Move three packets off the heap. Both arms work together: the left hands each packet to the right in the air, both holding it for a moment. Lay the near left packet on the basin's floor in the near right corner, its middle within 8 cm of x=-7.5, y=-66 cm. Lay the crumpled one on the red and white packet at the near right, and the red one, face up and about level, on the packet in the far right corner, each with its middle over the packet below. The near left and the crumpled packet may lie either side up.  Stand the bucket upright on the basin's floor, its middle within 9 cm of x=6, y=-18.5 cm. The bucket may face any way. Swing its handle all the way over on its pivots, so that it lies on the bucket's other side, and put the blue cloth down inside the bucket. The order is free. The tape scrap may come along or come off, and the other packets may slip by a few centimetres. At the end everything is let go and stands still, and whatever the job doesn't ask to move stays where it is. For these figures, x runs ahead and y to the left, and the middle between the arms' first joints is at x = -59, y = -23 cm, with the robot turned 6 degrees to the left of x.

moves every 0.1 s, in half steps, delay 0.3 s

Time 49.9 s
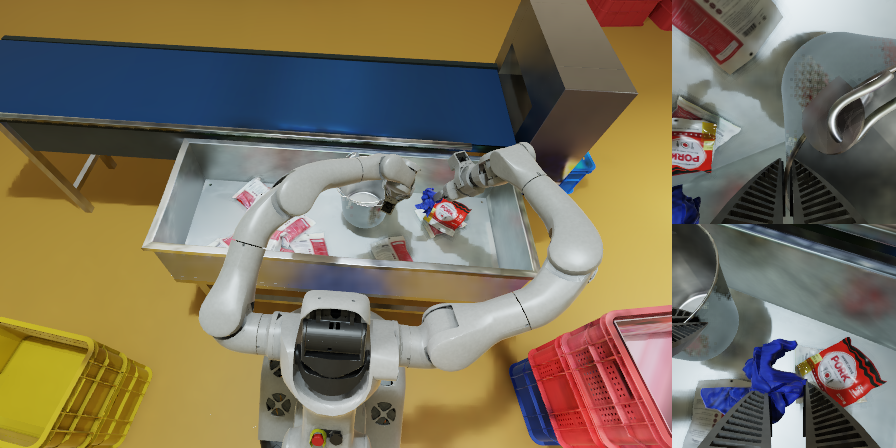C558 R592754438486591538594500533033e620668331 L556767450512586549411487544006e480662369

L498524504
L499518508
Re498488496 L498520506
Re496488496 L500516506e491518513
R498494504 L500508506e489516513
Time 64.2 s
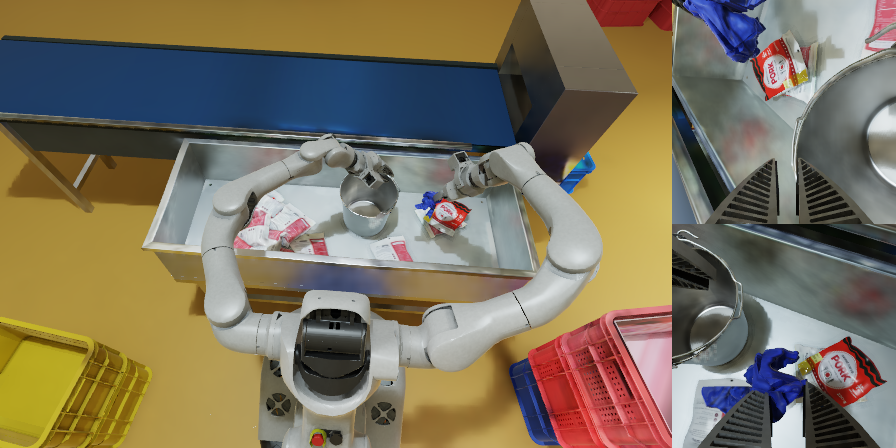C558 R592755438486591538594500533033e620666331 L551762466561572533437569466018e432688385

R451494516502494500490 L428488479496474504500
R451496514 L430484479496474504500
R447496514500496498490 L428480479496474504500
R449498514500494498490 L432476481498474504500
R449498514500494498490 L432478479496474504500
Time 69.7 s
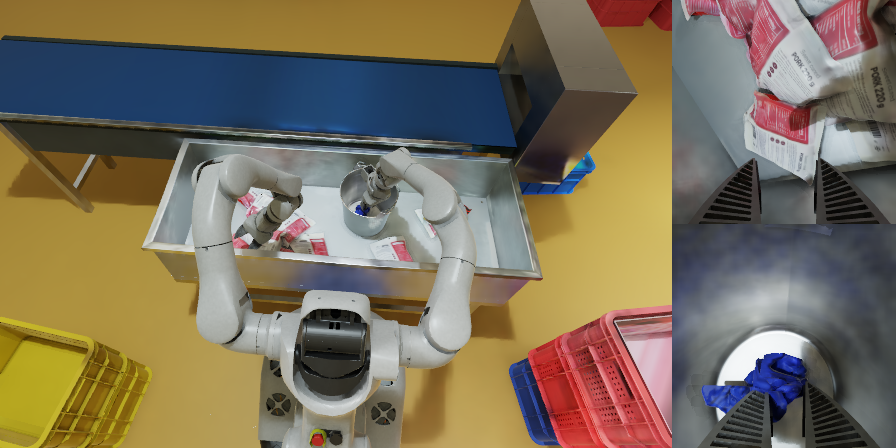C558 R535808463488596524588498548032e576697376 L416794412443582505567550445056e449653374

R502510500 L501510492
R502508500 L501506492
R504506500 L501504492
R504504500 L502502494
R504504498 L502502494
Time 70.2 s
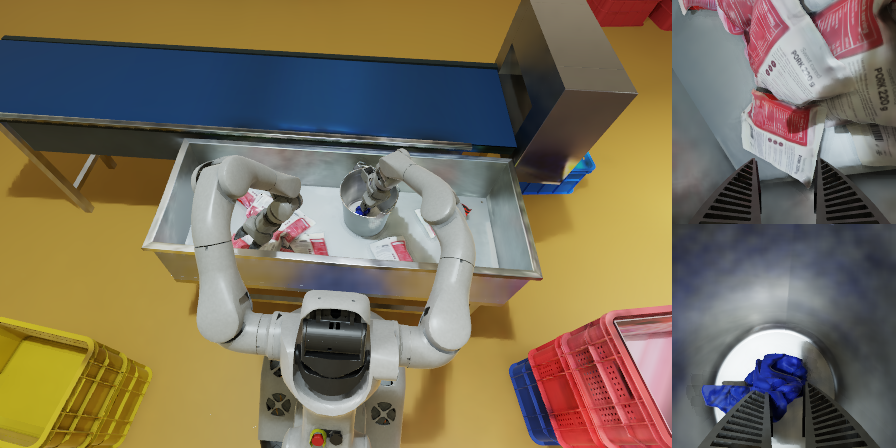C558 R535809463488596524588498548032e575698376 L416797412443582504568550446056e447655376

R504504498 L502502496
L502502496
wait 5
R500500500498500500540 L496528498
R500500500498500500540 L492556499498498500500
R498500498500500500532 L490564501
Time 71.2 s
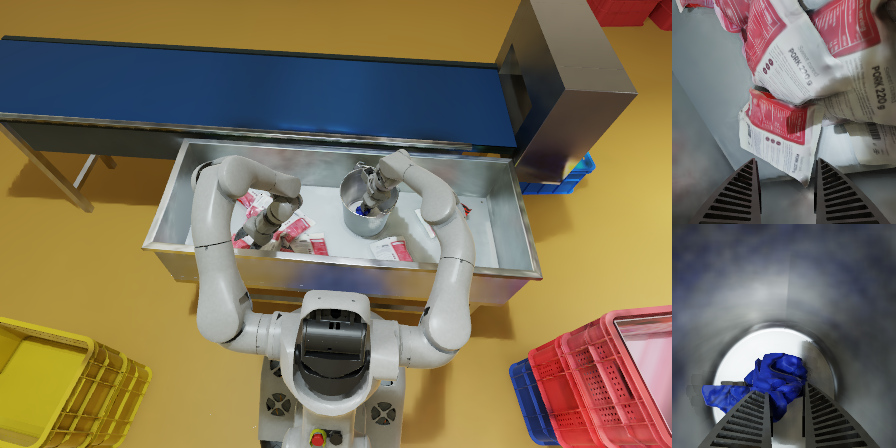C558 R535810463489596524587498548032e575699376 L416797411443582503569549446056e447656376

R500500498500500500507 L488562501
R496496502 L488548501
R496496502 L486536501
R498468494 L486528505e479528512
R499440488504500502500 L486524505e477526510
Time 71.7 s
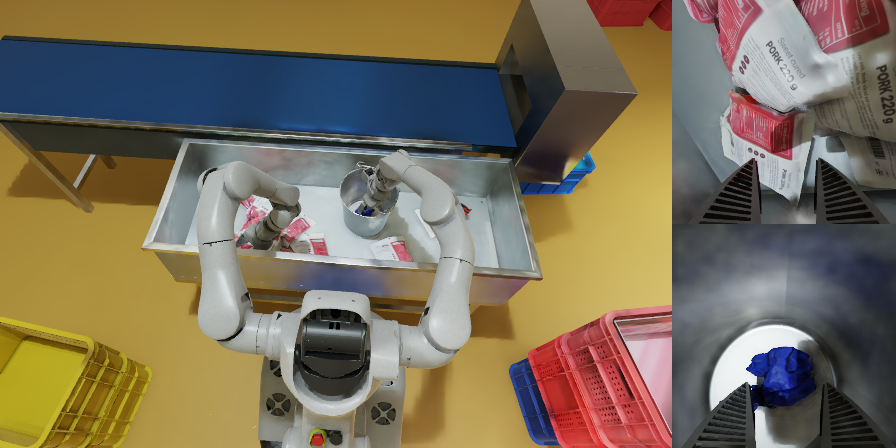C558 R536810463489597524587498548070e576698376 L414809410443582501569549446056e447664380

R502442494 L488518503
R504438496504500502500 L487508509
R499430492504500504500 L483500519
R502442494e533474485 L485498515
R504440494504502502500e531478486 L475500516502502500495
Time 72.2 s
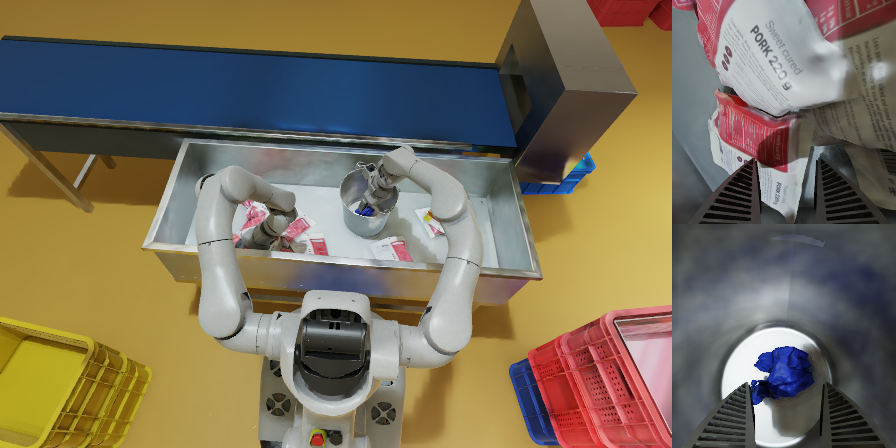C558 R536801461488596525587498549070e580692374 L411816410443582501569548447056e443669382

R509436487506502500500 L463502521506506498495e448498496
R505444490 L469500516506504498500e443498494
R504442494504500502500 L473500512506502496500
R501432490504500502500 L467500520508506495500
R501442492 L473500518508504495500
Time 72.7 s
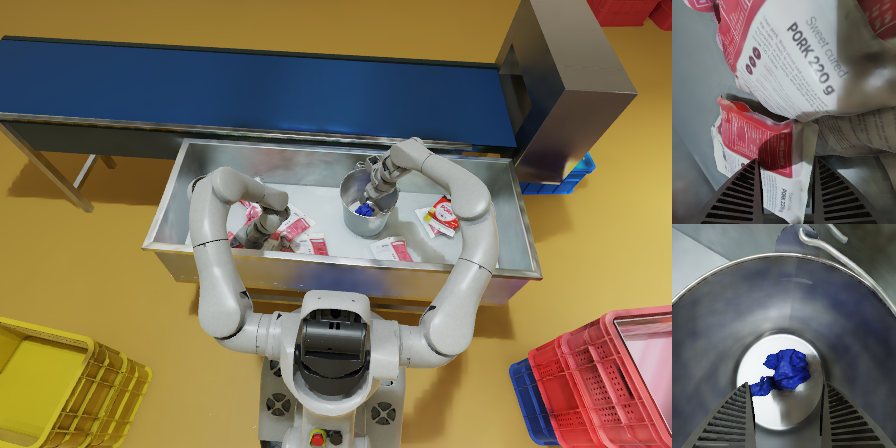C558 R536786458487595529588498548070e587684371 L405816414444583504569549446052e438670382

R503440492504500502500e523480484 L475498518508502495500
R503432488506500502500e525478480 L470498522510504495500e439502485
R505446490 L475500520508504497500e439506485
R503444490504500502500 L480504503504500498486
R501432488504500504500 L482506499500500500486
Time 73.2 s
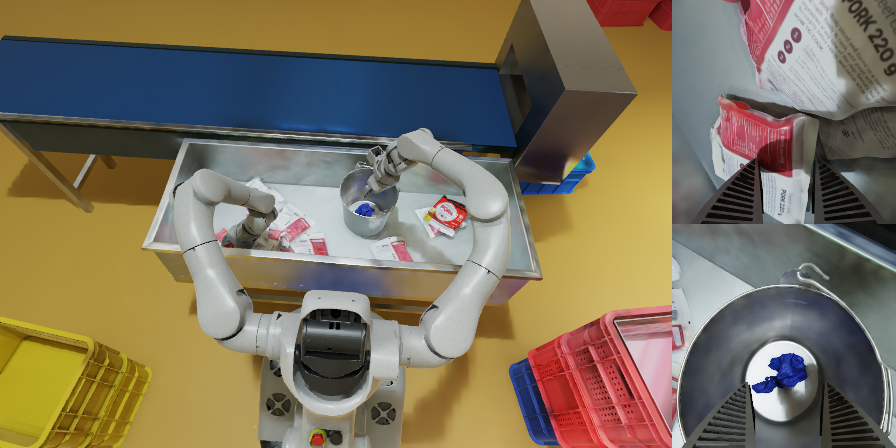C558 R536771456485594532588497548070e592677367 L398817418447584511568550446052e428669380

R501440492 L488504501500500500493
R504440494504500502500 L490494501500502500487
R503432488506500502500 L490484499500502502487e475498490
R501442492 L490482501500500502489e475500490
R502470498 L488478501500500502485
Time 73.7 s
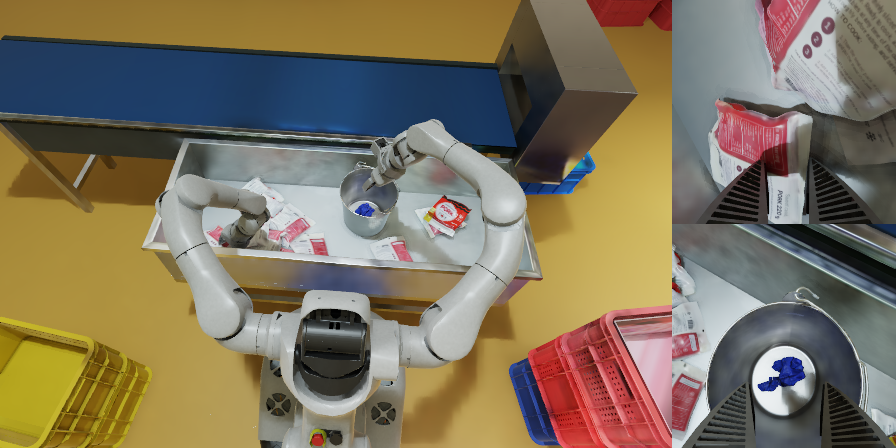C558 R536757453483592535588498548070e596671363 L394817420449585514569550447039e420670378

R502492498 L486468501500500502487
L486456505500500502481
L484454507500500502484
Re496484494 L485456509500502504483
Re496482494 L489460509500502504486
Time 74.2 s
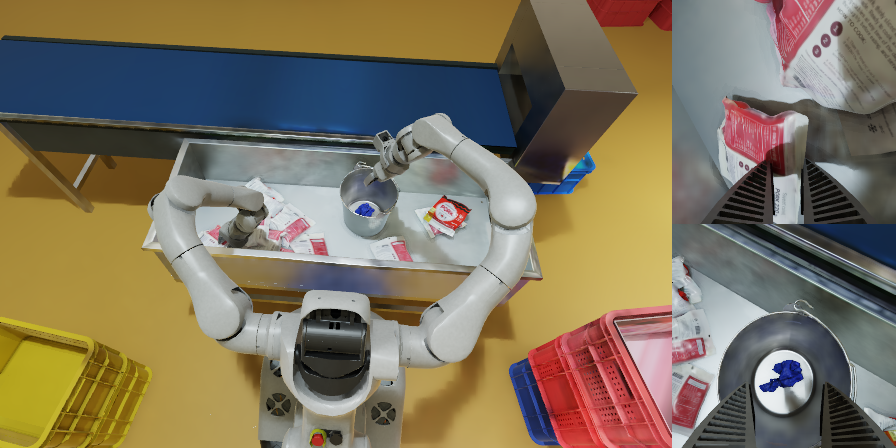C558 R536749452483591537588497547070e597667360 L394812420450585514569549447026e416667376

R496492504 L490470507500500502489e487492489
R498500500 L494476506500500502484e487496491
L497480508500500502486
L499482508500500500487
L501484510502500500488
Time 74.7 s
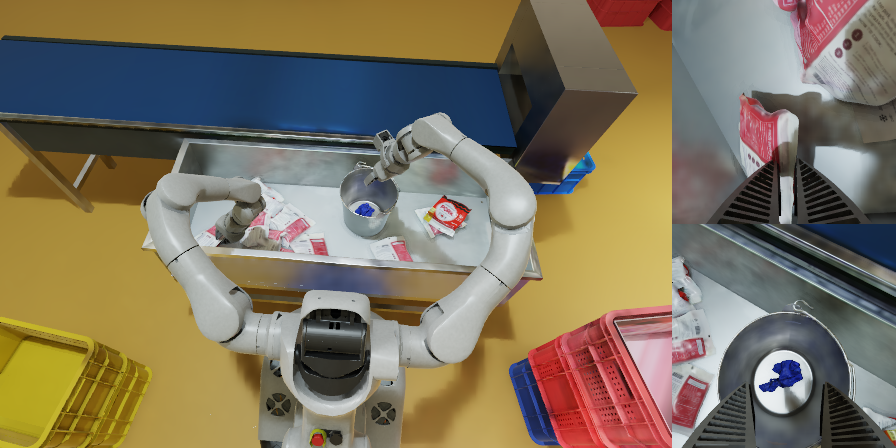C558 R536748452483591537588497547070e597665360 L392804421449585513568550447014e414663373

L503486510502500500489
Re496486496 L503486510
Re496486496 L503484510
R498494502 L505486508
L503488508
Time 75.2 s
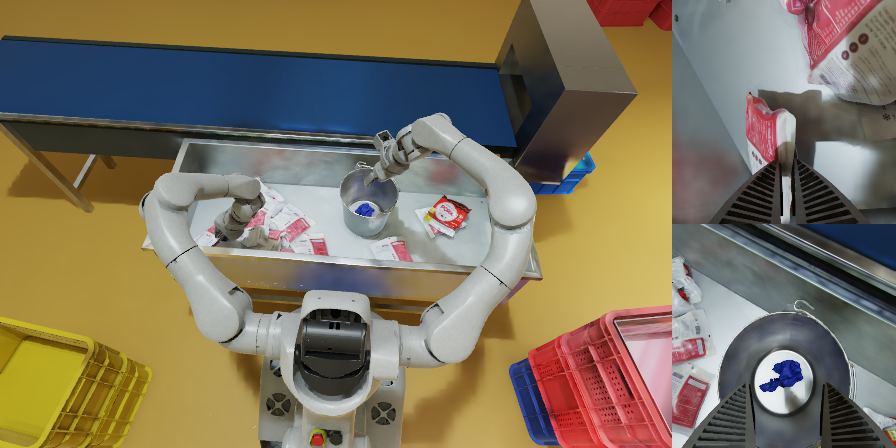C558 R536749452483591537588497547070e597665359 L392801422448585513569550447010e414662372

L502492506
L502494506
L502496504
L500496504
L500496504
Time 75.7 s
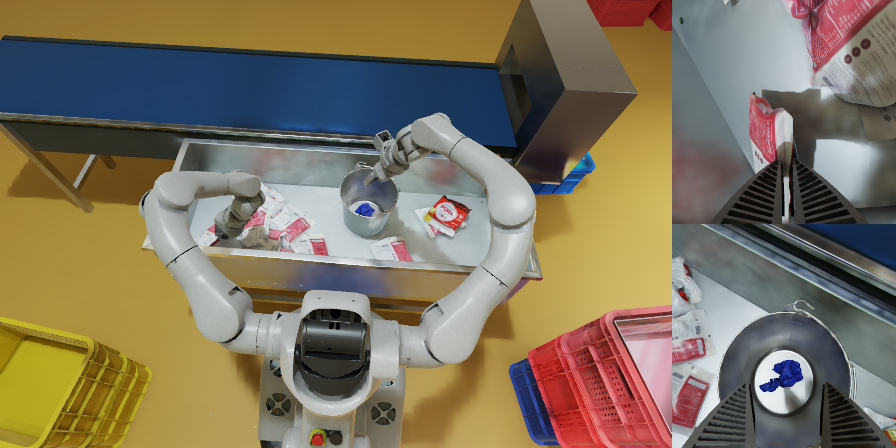C558 R536748452483591537588497548070e596663359 L392799422448585513569550447007e414661372

L500496504
hold
hold
hold
R489494489506484502500 L508476501
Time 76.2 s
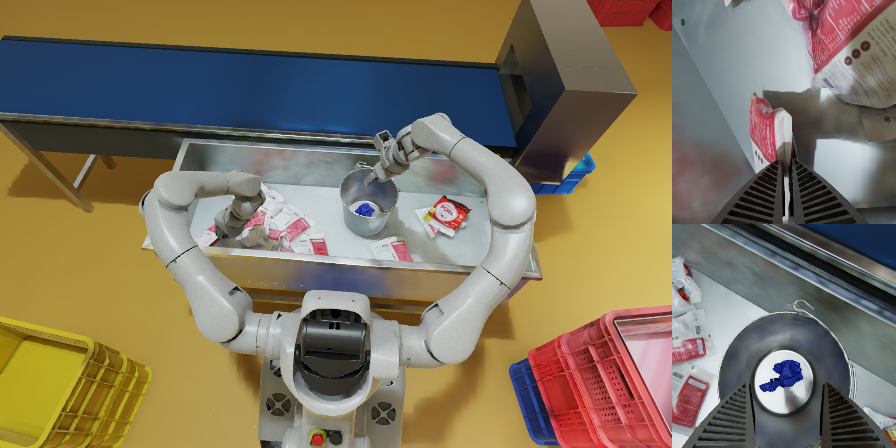C558 R536748452483591537588497547070e597663358 L392799423448585514569550447006e414660371

R480486475512470505500 L518454499
R476480468515468509500 L522444500500502500495
R478480470515468509500 L518442503
R478480470515468509500 L520442502e525456482
R478480470515468509500 L524444502502504500500e527454480
R478480470515468509500 L530444502502508498497
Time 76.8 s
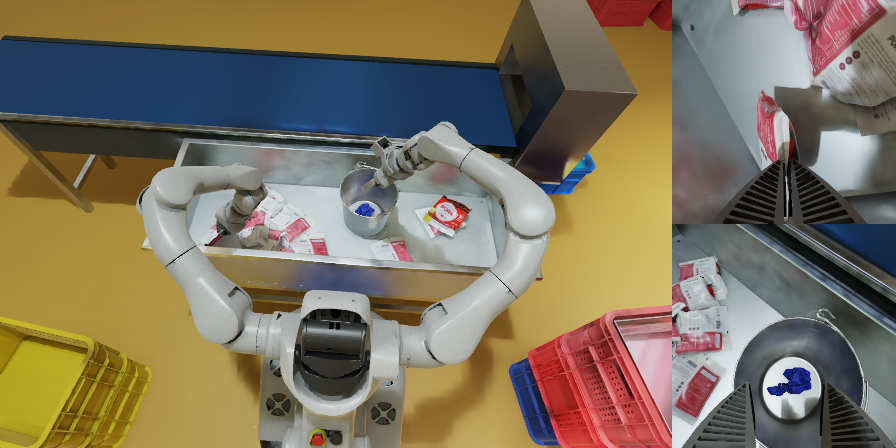C558 R532746447472588540577495564070e605666353 L396791422449585513569549447003e415655369

R478478470515468509500 L536444501502510496497
R476478470517468509500 L544448499501514492497
R476480472517468507500e534544467 L548452498501518488497
R478486472515468507500e528546472 L548454500501520488497
R478496472513468509500 L550458498501520486497e485468455
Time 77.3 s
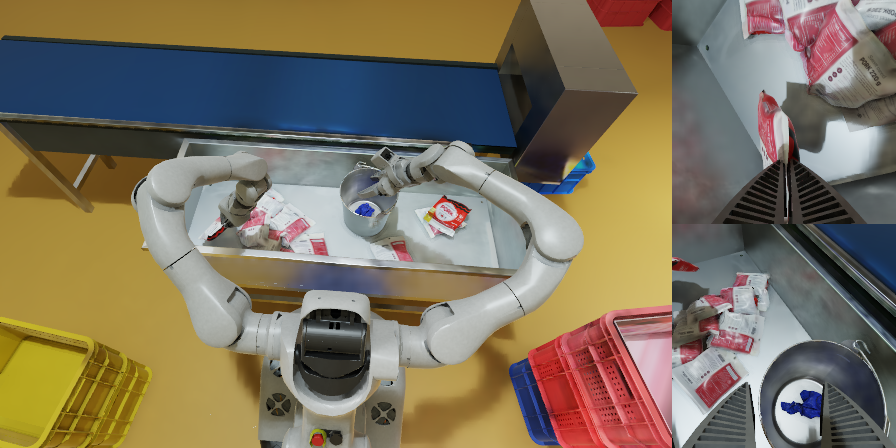C558 R526742438454580540554490583070e616673344 L404777423452586517567548444003e418645363

R476494474513468509500 L550460496501518486497e489466455
R474494476515468507500 L552456502505518488497
R472498478515468507500 L552458502505520488497
R470502478513468507500 L552462496501520486497
R471506484513468507500 L554466494501520486497e489478459
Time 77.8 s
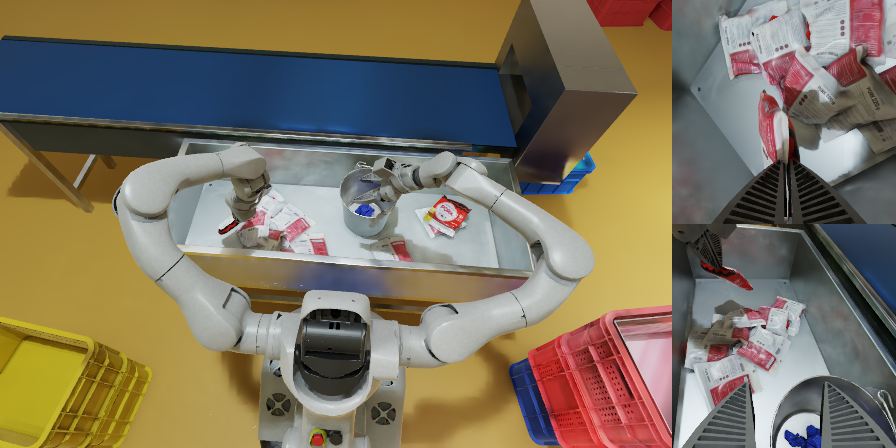C558 R519738431438571534528480594070e622682337 L418766422467591524562540433003e413638352

R471508488515468507500 L554468492501520488497e497474456
R467514490515468507500 L562460499505520488497
R463518491515468507500 L562468495505520486497
R462522495515466507500 L563476489503520486497
R458524499513466507500 L565476487501520486498e495484462
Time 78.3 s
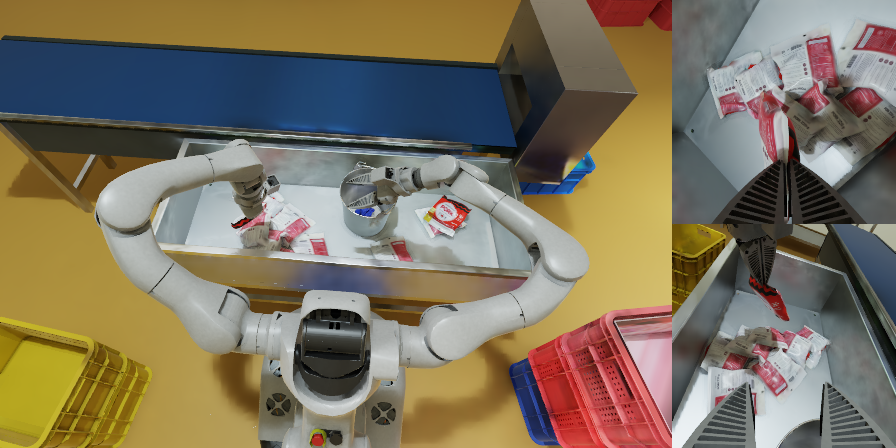C558 R511738426426563522501468595070e622688338 L432757421483594530553534423003e407634342

R456530503513466507500 L567480485501520486498e501480464
R452534504515466507500e458546561 L569476487505520486498
R454536503512470505500e456550557 L563484483505518486498
R464540499508474503500 L557488484503516488498
R470530500508478503500 L547490488501514492498e497496486
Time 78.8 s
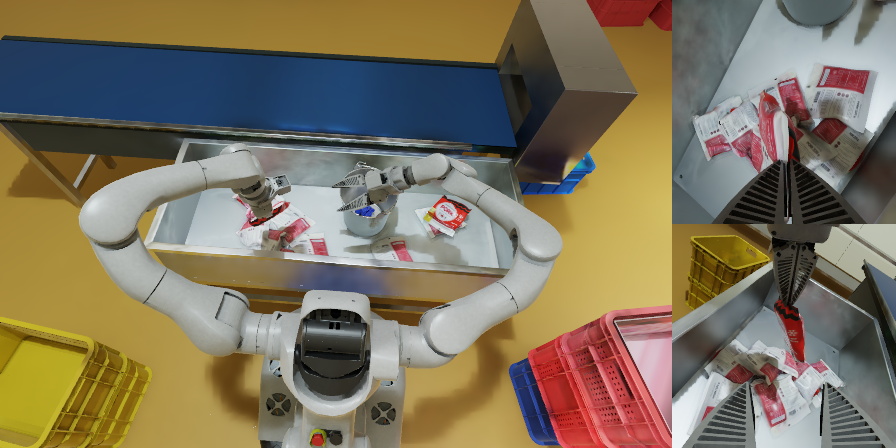C558 R501742426417556506475454585070e616694348 L448751417500595532543529415003e404633335

R482516501504488502500 L528494496502508496498e505492490
R486514501504492502500 L520496497502506496498
R484510505506490504500 L524496494502506496498
R484512503504490502500 L524496494502506496498
R488512501502492502500 L522496494502506496498
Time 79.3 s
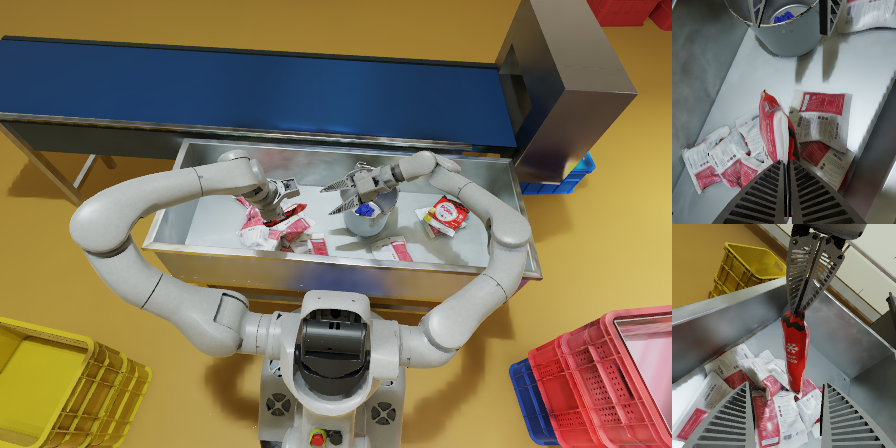C558 R494748426416553495462447576070e607702359 L458749414510594533536527411003e401633331

R490508503502494502500 L520498497502506496498
R492506503502494502500 L518496499502506496498
R490504503502494502500 L516496499
R490504503502496502500 L514496499
R492504503502496502500 L514498497500504498498
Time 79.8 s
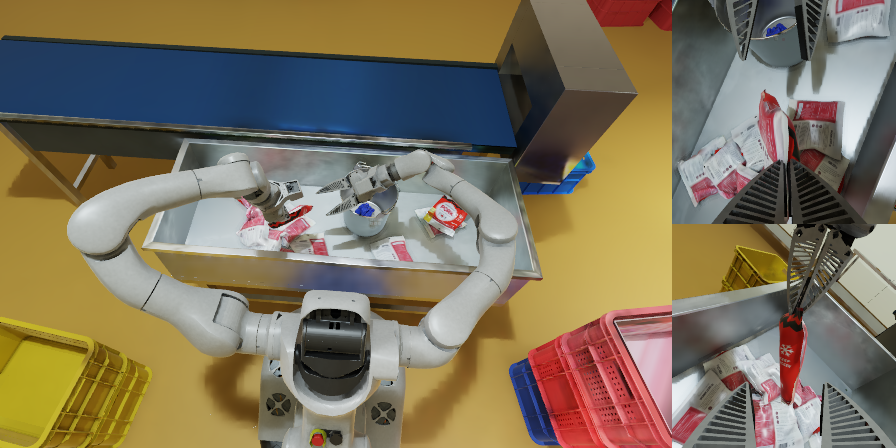C558 R491750427415552490457444571070e602705362 L462748412514593533533527409003e400634330

R494502502 L514500497
R496502500 L510500499
R498498502 L506502500
L504502500
L504502500
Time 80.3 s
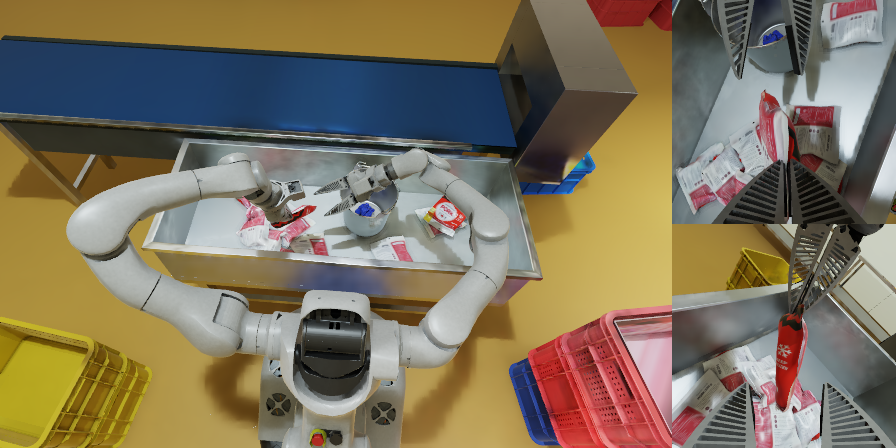C558 R489751427415552487455443569070e599707365 L465747412516593533532526409003e400634330

L506502500
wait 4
R480512498496496496500
R466520497489492493500
R462522495489492493500
R476516496494496494500
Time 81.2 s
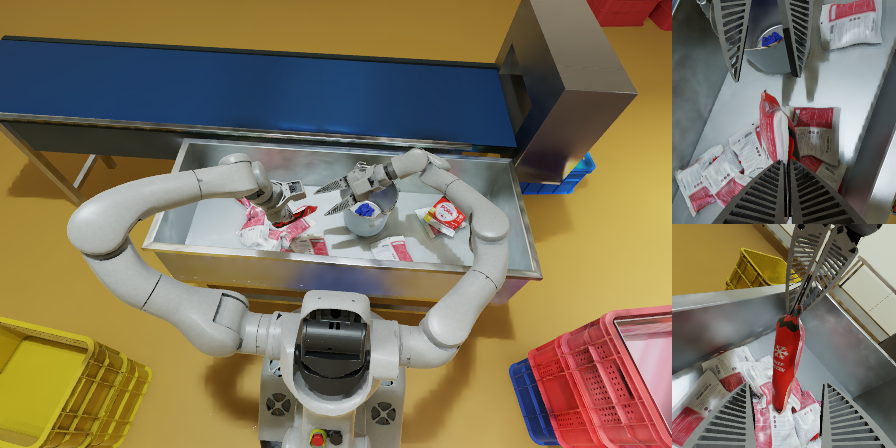C558 R488751427415552487455443569070e598707365 L465748412517593533531526409003e400634330

R482514495
R482514497
R484516497
R488516497
R490516495
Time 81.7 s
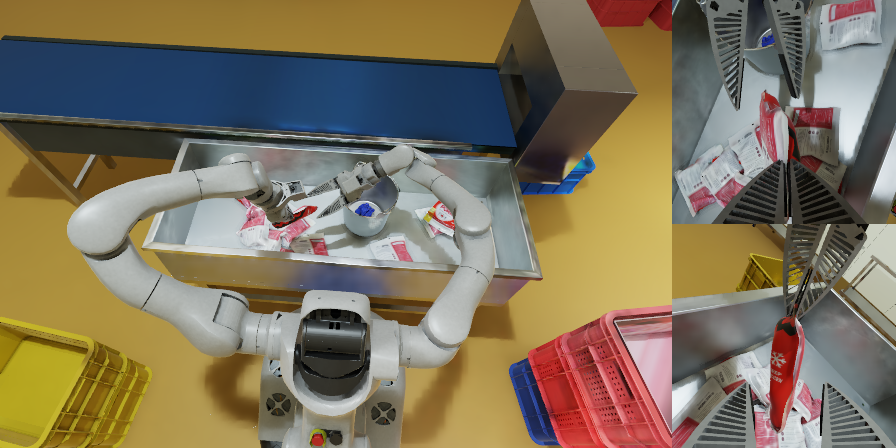C558 R482755426418554481450449570070e590709370 L466748412517593533531526409003e400634330

R494514496e498490502
R496512496500500498491e498488502
R492500501502500500491
R492504499
R494508496
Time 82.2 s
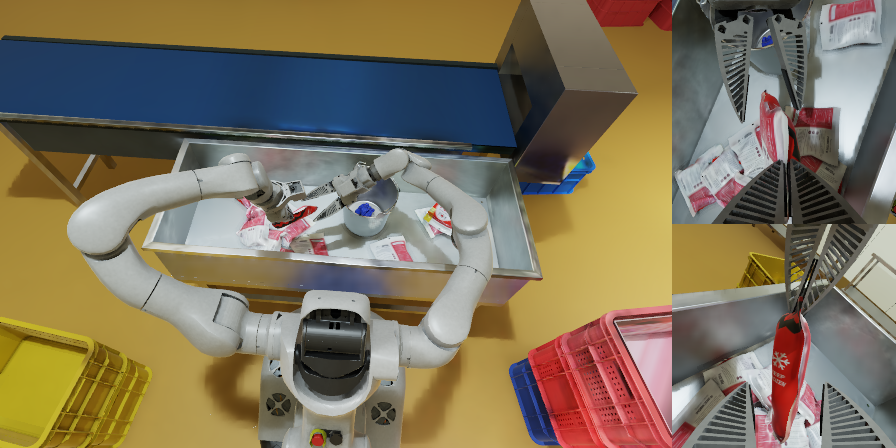C558 R479758425418554480450450570067e589709370 L466748412517593533531526409003e400634330

R498508498500498500460
R500508498500500498460
R500504498500500498461e500492500
R500500498500500500481
R500500498500500500482
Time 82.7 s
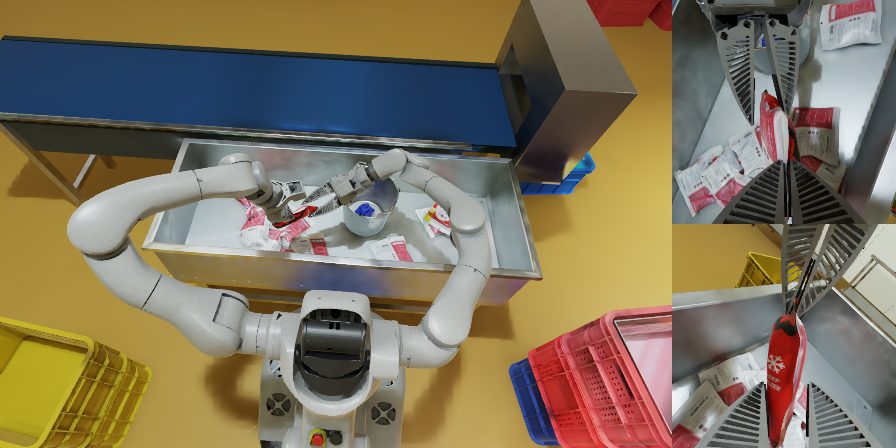C558 R477758425418554481450449570030e588708371 L466748412517593533531526409003e400634330

R500500500500500500482
R500500500500498500483
hold
hold
hold
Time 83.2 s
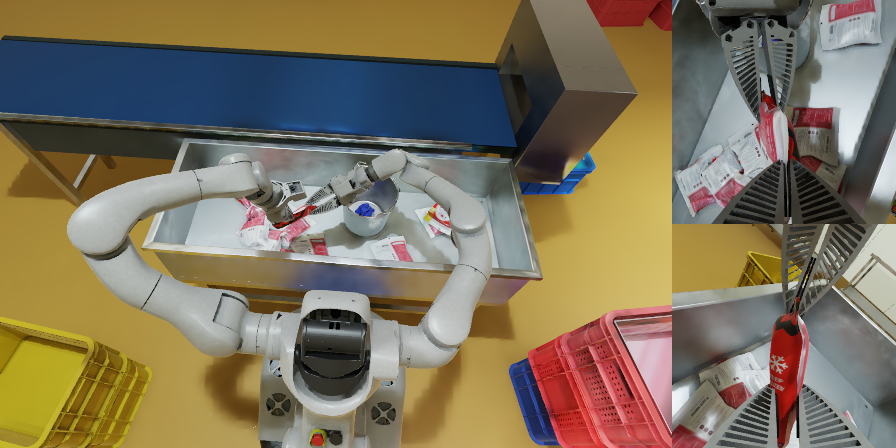C558 R477758425418554481450449570019e589708371 L466748412517593532531526409003e400634330

hold
L498500500500500498540
L498500500500500498540
L498500500500500500529
L500500498500500500508
hold
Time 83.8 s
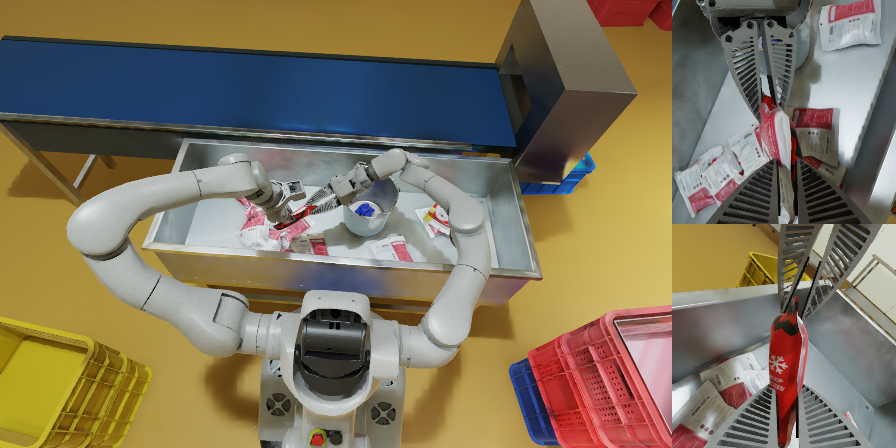C558 R477758425418554480449449570018e588708371 L466748412517593533531526409026e400634330

hold
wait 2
L496482494
L493464486
R527502488503506488490 L482464495500496500540
R556504476506512475490 L476472506500492498540
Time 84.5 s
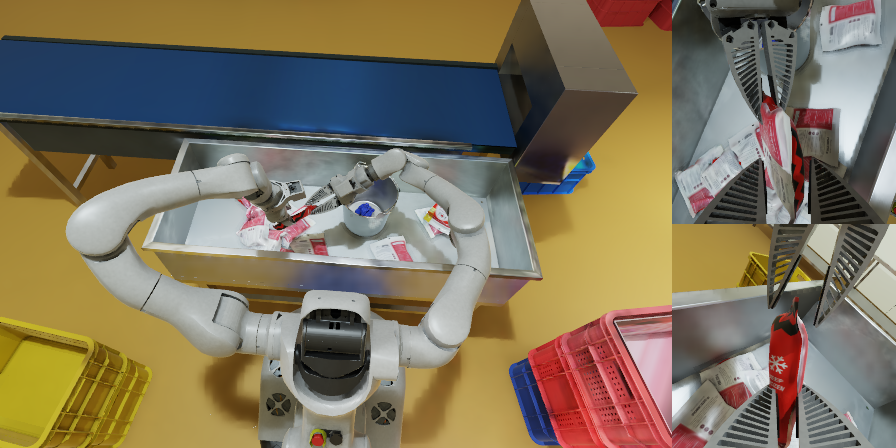C558 R477758425418554480449449570018e589707370 L466747411518593532531526409044e400634330

R555492486506512479490 L481482507498492498540
R553486490508514479490 L481494511498490498540e506494496
R565498483508516471490 L475502516498488498527e508494499
R553492488508512477490 L483498515498492498510
R553490490508510479490e535464463 L485500517498492498500
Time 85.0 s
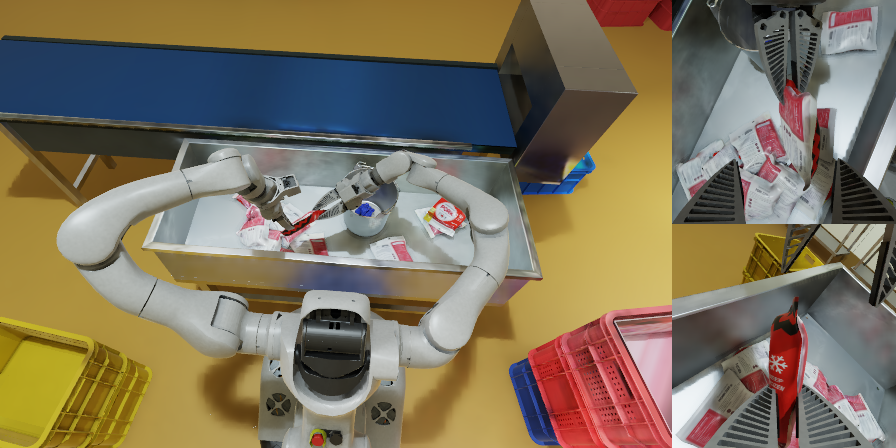C558 R485760420425565486447454572018e599697365 L462742410518593531536523410101e398634326

R565498483508514473490e537466457 L481506517496488498500
R553496486506512479490 L483508513496490498500
R555492488508510479490 L481508511496490498500
R569498485510510473490 L477510514496488498500
R559494490508508475490 L479510514496490498500
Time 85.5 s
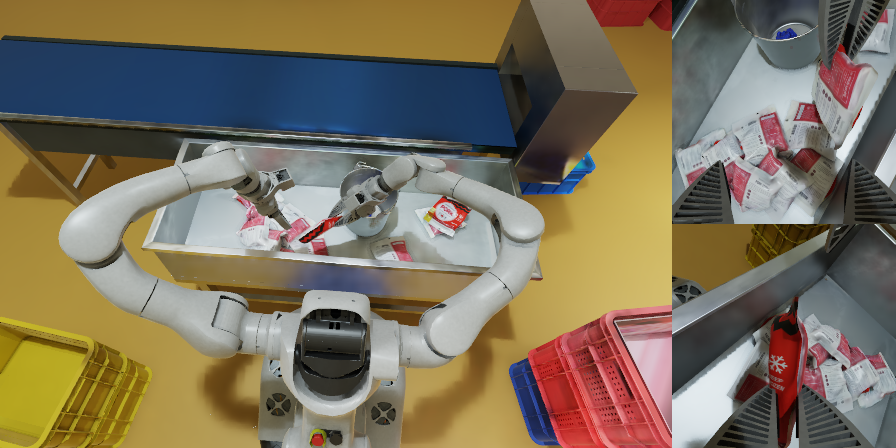C558 R499760415440580497446462575018e609685356 L458742413517594530544520412118e399633327

R562490493508506477490 L481508511496490498500e508494503
R572492493510504475490 L479510512496490498500e508494503
R574490494510504475490e516486473 L485502515498490498500
R572486499510500477490e514490475 L487504515498490496500
R574486500510496477490 L481508515498490496500
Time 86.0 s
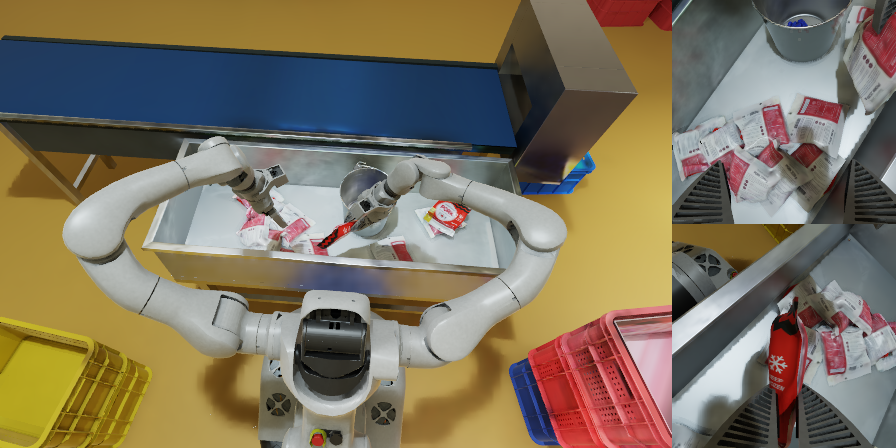C558 R515760410457590505444469577018e614678348 L453745416516595528551516416118e400634329

R576486502510494477490 L481508513496490496500
R548488504507498485490 L489504509498494498500
R547486507507494487490 L488508507496494500500
R567486509509488483490 L484510507496492498500
R573482511509486481490 L479510510496490498500
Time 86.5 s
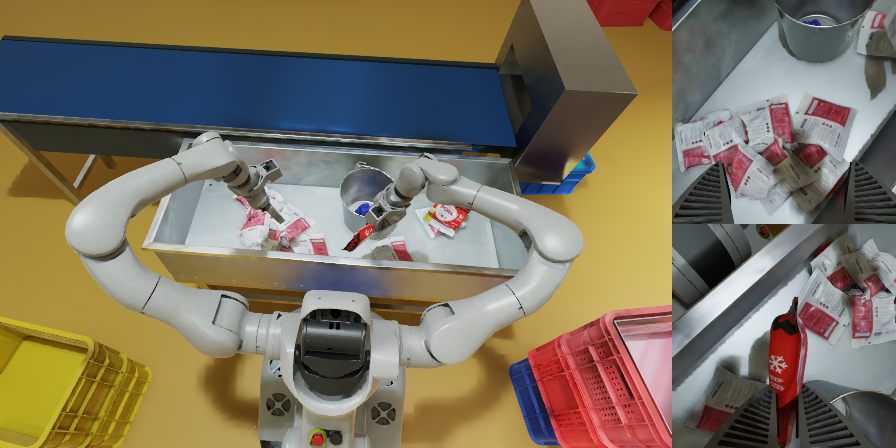C558 R532758408476596511436476573018e617674342 L450746419517595527558513420118e400634330

R547486511507492487490e501472482 L484506507496492498500
R547484513507490487490e501468480 L485508509496492498500
R560472520509484485490 L482512507496490498500
R572474521509482483490 L481514509496490498500
R543486513505490490490 L486508507496494500500
